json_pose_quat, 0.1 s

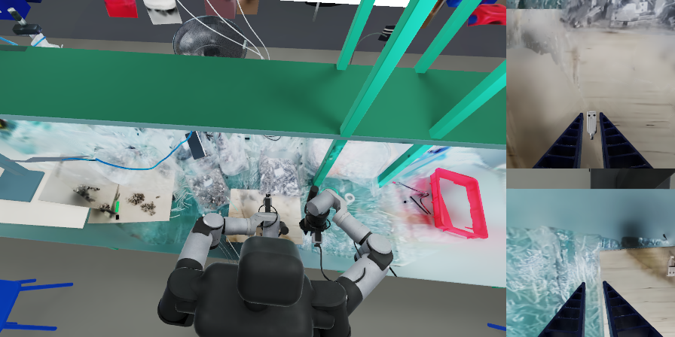R 309 -249 90, -34 -1 -94, -5 100 0, 22. L 408 -40 27, 50 4 -87, 9 -100 0, 21. Camera 7 21 1367, 45 2 -89, 9 -100 2
{"right": {"position": [0.309, -0.249, 0.090], "rotation": [0.170, 0.027, -0.985, 0.003], "gripper": 0.022}, "left": {"position": [0.408, -0.040, 0.027], "rotation": [0.010, -0.965, -0.046, -0.259], "gripper": 0.021}}

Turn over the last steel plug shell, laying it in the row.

{"right": {"position": [0.309, -0.248, 0.090], "gripper": 0.021}, "left": {"position": [0.408, -0.040, 0.022], "rotation": [0.011, -0.965, -0.047, -0.259], "gripper": 0.022}}
